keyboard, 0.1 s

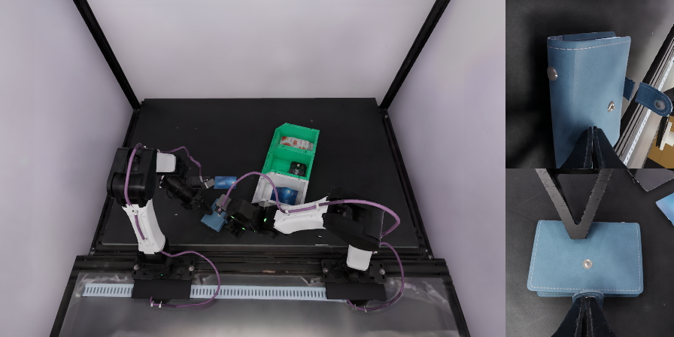R -101 906 347, -59 72 36, 51 -1 86, 0. L -173 935 380, 68 62 -39, 54 -79 -30, 0. Camera 965, -1 86 51, 100 2 0

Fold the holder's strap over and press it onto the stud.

R> a4 f1 w2 L> r1
